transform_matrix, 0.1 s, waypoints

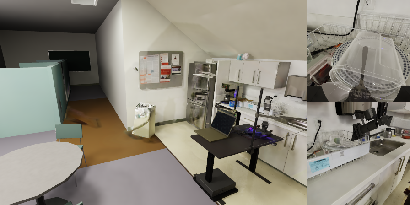R 543 357 165, 84 35 -42, 37 -93 -3, 39. Camera -2455 -1492 1067, 37 88 -28, 92 -39 0
matrix: 0.403 0.373 0.836 0.543 0.128 -0.927 0.352 0.357 0.906 -0.035 -0.421 0.165; gripper: 0.039

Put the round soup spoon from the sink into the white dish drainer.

matrix: 0.426 0.363 0.829 0.560 0.150 -0.932 0.331 0.349 0.892 -0.017 -0.451 0.133; gripper: 0.027
